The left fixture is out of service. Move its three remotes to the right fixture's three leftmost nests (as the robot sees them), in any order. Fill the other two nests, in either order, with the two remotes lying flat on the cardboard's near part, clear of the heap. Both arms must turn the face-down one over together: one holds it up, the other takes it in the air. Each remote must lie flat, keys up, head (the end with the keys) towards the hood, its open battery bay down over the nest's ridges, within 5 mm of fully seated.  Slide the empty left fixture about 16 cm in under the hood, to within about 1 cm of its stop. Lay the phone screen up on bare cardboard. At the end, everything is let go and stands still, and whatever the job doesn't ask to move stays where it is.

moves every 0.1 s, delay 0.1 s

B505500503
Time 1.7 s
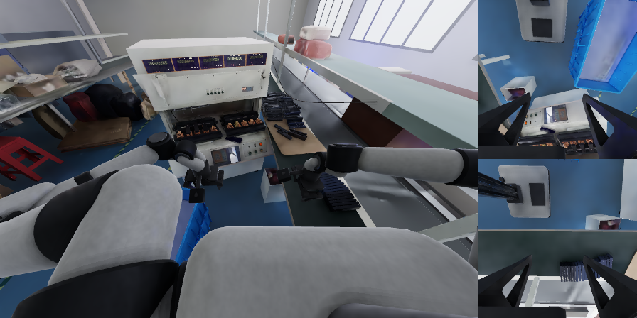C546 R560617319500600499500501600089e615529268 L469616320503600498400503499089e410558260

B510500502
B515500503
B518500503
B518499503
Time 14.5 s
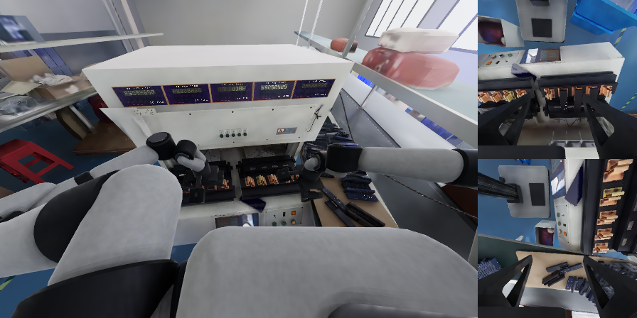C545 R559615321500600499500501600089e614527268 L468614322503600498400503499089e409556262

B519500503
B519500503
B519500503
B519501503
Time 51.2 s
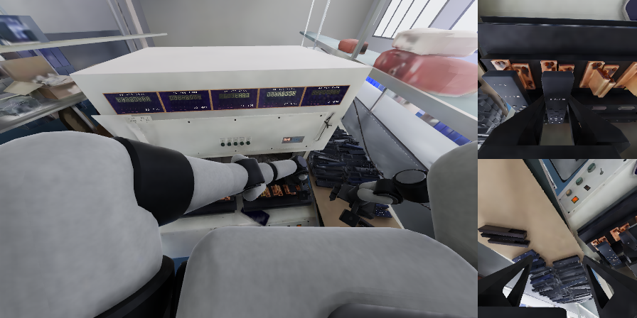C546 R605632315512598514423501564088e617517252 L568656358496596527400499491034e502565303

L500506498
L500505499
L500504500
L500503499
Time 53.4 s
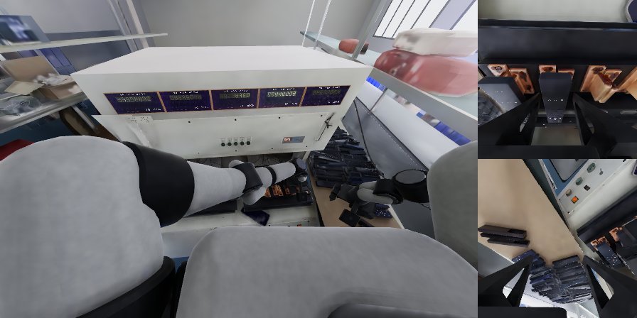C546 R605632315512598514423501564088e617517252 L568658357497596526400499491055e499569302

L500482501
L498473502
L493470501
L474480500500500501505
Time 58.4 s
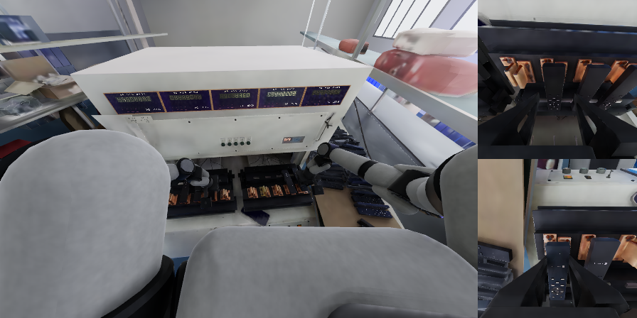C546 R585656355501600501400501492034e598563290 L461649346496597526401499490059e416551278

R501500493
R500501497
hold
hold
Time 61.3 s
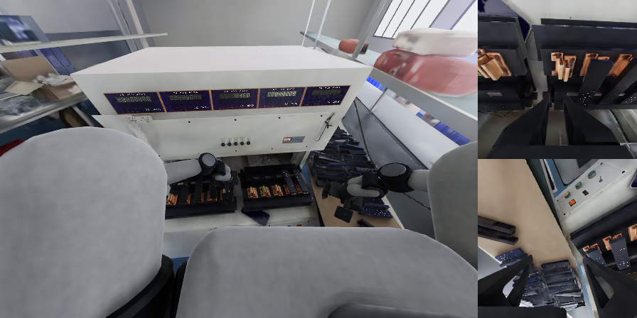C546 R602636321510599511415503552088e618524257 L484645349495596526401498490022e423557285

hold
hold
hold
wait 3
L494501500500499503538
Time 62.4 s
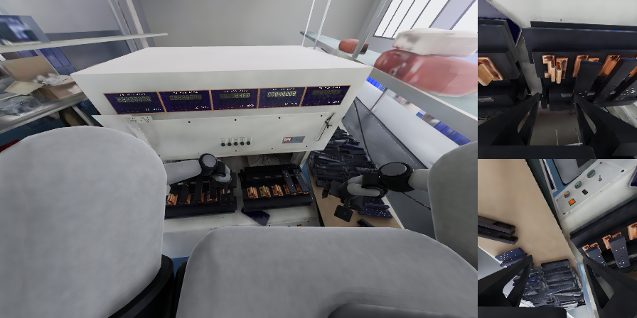C546 R602636321510599511415502552088e618524257 L478646347485596525401487489059e423557286

L472506500499500516500
L481504501500501512500
L487502501500501508500
L492501502500501505500
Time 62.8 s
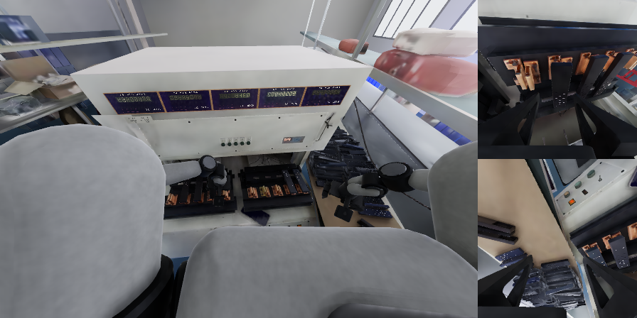C546 R602636321510599511415502552088e618524257 L468648347467591523406468489059e424556286

L495501502
L498501502
L498501502
L498500502
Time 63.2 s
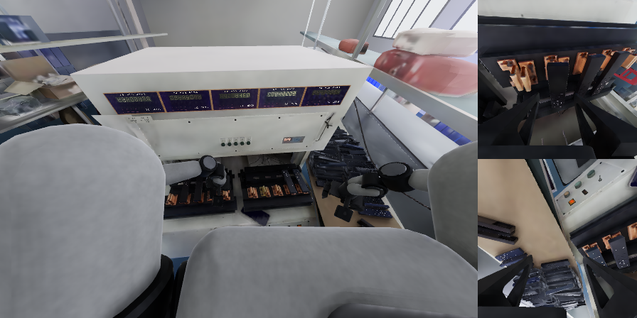C546 R602636321510599511415502552088e618524257 L467648347465591523406467489059e424556287

L498500501
hold
hold
hold
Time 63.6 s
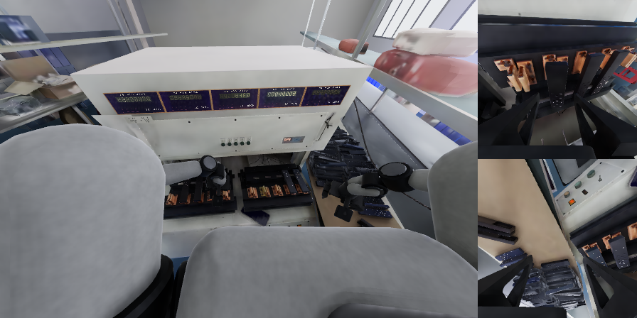C546 R602636321510599511415502552088e618524257 L466648347464590524407466490059e424557287

hold
L498504501500499500500
L496509501499498499500
L496513500498497499500
L497514499498497498500
L500514498
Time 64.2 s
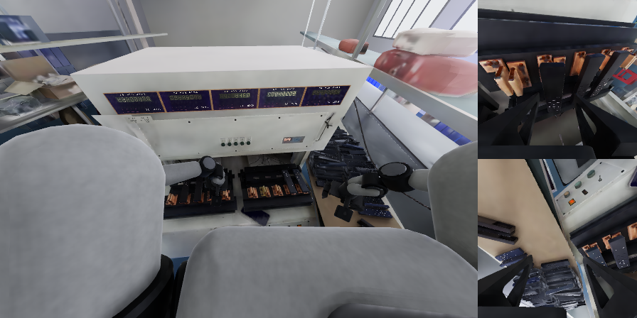C546 R602636321510599511415502552088e618524257 L464651348463590522407465487059e425558287

L499513498
L499512498
L499511499
L501507499500500499464
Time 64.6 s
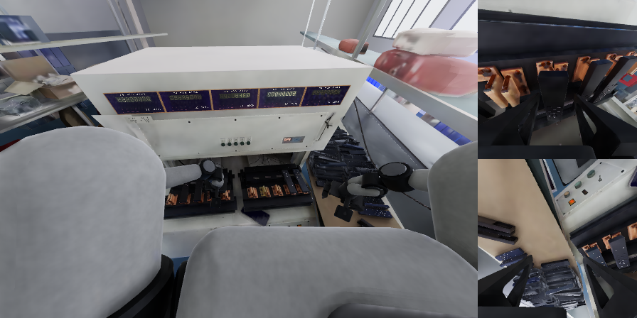C546 R602636321510599511415502552088e618524257 L463655348463591521407465487059e425560287

L502503499500500499464
L503501499500500499478
L502501499499500499488
L502501499499500499489
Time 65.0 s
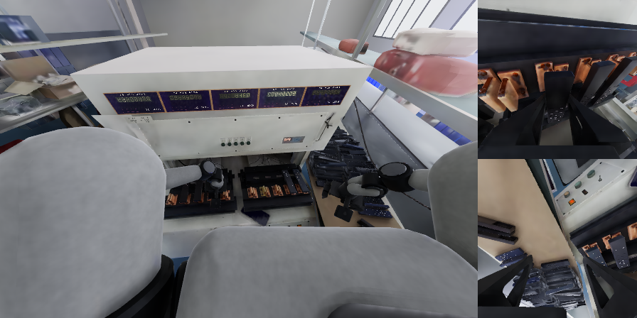C546 R602636321510599511415502552088e618524257 L462656348463590521407465487036e426560287

L502501499500499499489
L502501499
L501501498
L500501498
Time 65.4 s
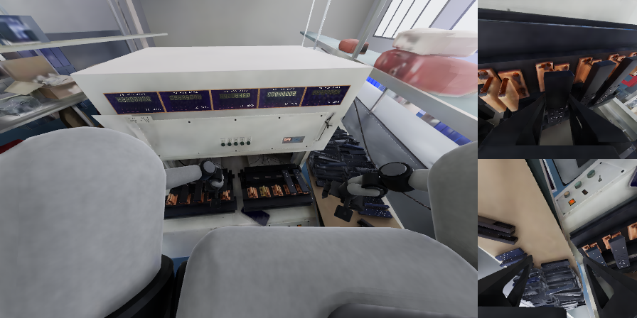C546 R602636321510599511415502552088e618524257 L462656348463591521407465487035e426560287

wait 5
L501494499
L500487500
L502475500
L501467501
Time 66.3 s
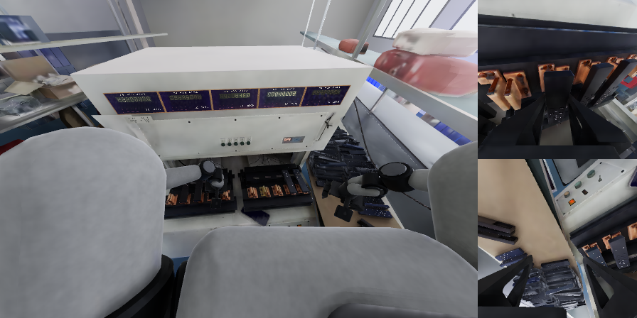C546 R602636321510599511415502552088e618524257 L464653346465592519407467487035e425559287

L508468504501501500490
L514474504
L537484504501501498490
L554491507501501497490
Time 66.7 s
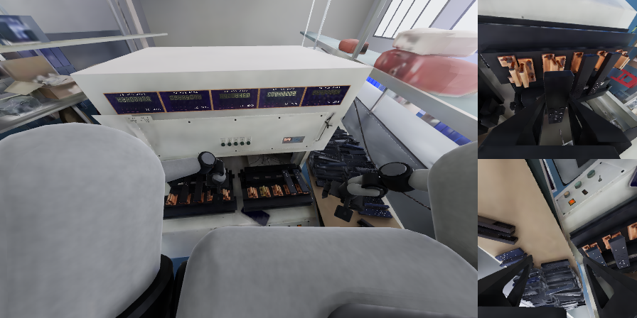C546 R602636321510599511415502552088e618524257 L469644348465591520407467486035e426557289

L570496507501501495490
L573498508501501495490
L570499507500501496490
L571498507500501496490
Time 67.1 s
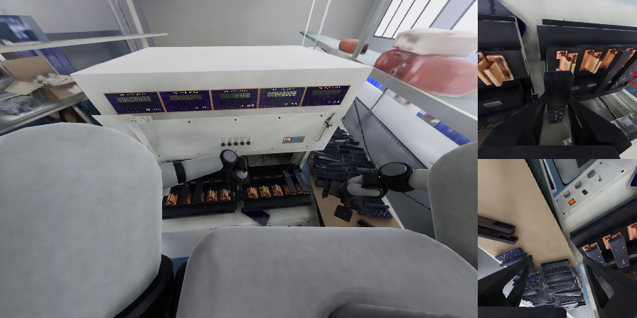C546 R602636321510599511415502552088e618524257 L497643350471593521404473488035e439564296

L572496508501500495490e547509522
L571496509502500495490e551504520
L570495509502501496490
L572493509502501495490
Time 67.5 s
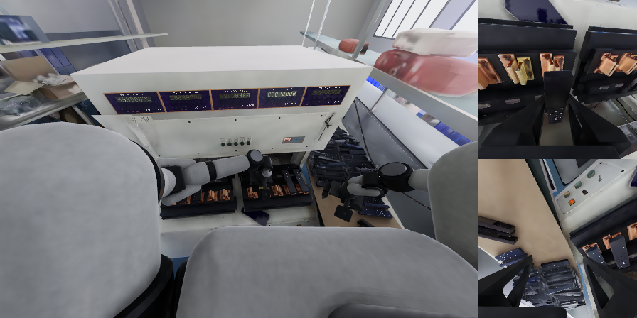C546 R602636321510599511415502552088e618524257 L521644352476595521403478487035e455569302

L565495508501501496490
L557498506501501497490e551494508
L542506506e542491505
L530512505
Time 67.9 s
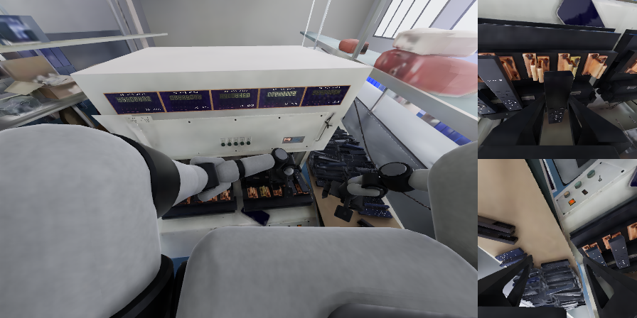C546 R602636321510599511415502552088e618524257 L545645354481596521402484487035e475570305

L515513505
L507515501
L501508501
L500502501
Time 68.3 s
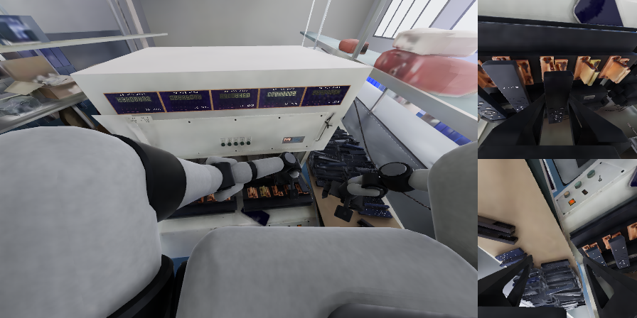C546 R602636321510599511415502552088e618524257 L551651355481596522402484487035e484570305

L500498502
L500498502
L500498502
L500498502
L500498502
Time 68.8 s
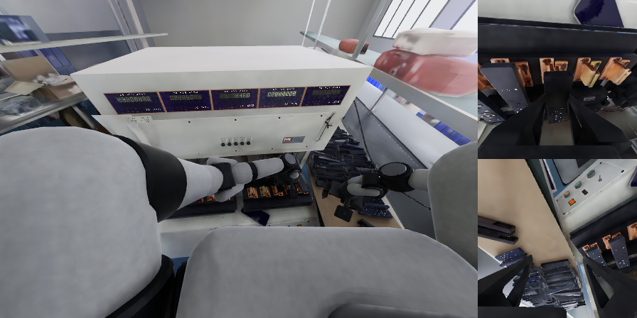C546 R602636321510599511415502552088e618524257 L551651355481596522402484487035e484570305

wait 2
L499501501
L498503501
L498505501
L498505501
L499504501
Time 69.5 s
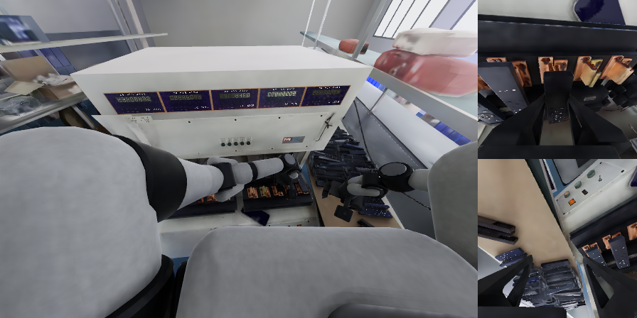C546 R602636321510599511415502552088e618524257 L550652356481595523402483488035e485570305

L500505500
L500505499
L500505499
L500506499
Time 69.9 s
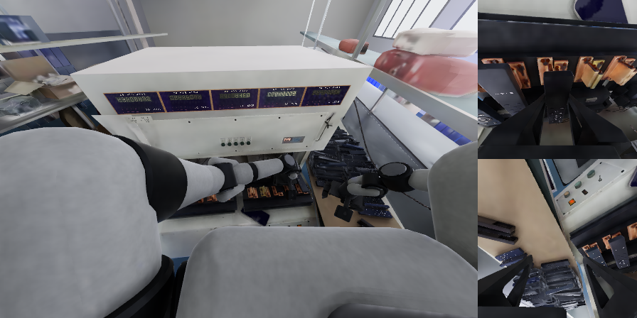C546 R602636321510599511415502552088e618524257 L550653356481595523402483488035e485570305

L500506499
L500506499
L500505499e503497501
L500505499e503497501
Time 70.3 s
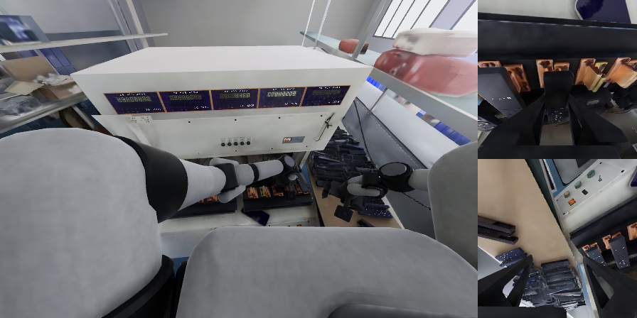C546 R602636321510599511415502552088e618524257 L550655356481595523402483488035e486570304

L500505499
L500503501
L500500500500500500490
L500500500
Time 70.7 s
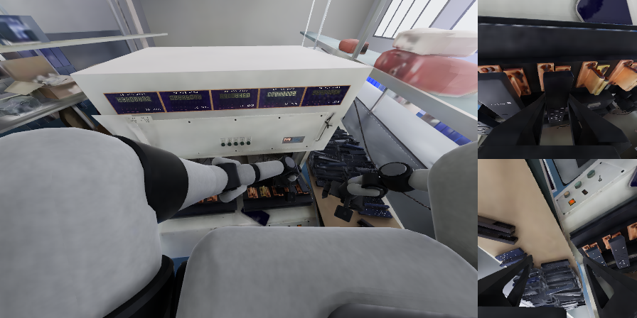C546 R602636321510599511415502552088e618524257 L551657355481595523402483489035e488570304

hold
hold
L500500500500500500522
L500501500500500500522
L500501500500500500516
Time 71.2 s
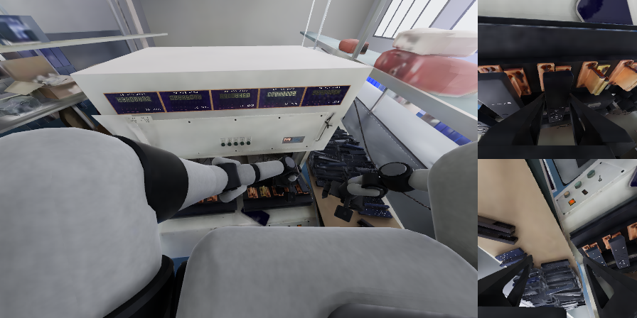C546 R602636321510599511415502552088e618524257 L551657355481595523402483489047e488570304

hold
hold
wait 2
L500491500
L500482500
